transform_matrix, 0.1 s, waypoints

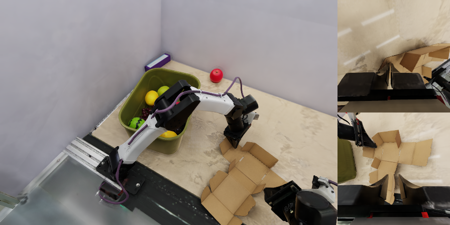R 183 -202 110, 78 19 -59, -9 -90 -42, 33. L 363 -53 17, 11 -44 -89, -32 -87 38, 0. Camera -133 13 741, 55 31 -78, 50 -87 1
right matrix: 0.614 -0.093 0.784 0.183 -0.381 -0.905 0.191 -0.202 0.691 -0.416 -0.591 0.110; gripper: 0.033
left matrix: 0.942 -0.317 0.112 0.363 -0.239 -0.867 -0.436 -0.053 0.236 0.384 -0.893 0.017; gripper: 0.000

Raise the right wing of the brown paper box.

right matrix: 0.732 -0.105 0.673 0.142 -0.392 -0.873 0.290 -0.207 0.557 -0.476 -0.680 0.090; gripper: 0.038
left matrix: 0.941 -0.318 0.113 0.362 -0.244 -0.873 -0.423 -0.051 0.233 0.371 -0.899 0.015
